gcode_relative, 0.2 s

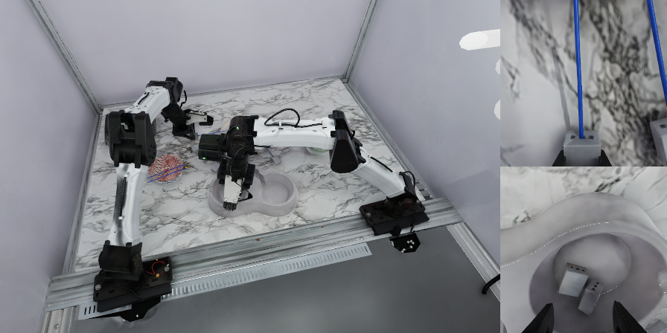R 181 73 73, 7 7 -100, 41 91 9, 45. L 487 174 22, 5 -31 -95, -98 18 -11, 23. Camera -263 151 768, 58 -16 -80, -27 -96 0

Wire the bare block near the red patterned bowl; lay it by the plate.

T1 G91 G1 X-0.5 Y-0.1 Z-1.4 A-0.2 B-0.1 C-0.1 S45.8
T2 G91 G1 X1.5 Y1.2 Z-1.0 A0.1 B-0.1 C0.1 S13.0
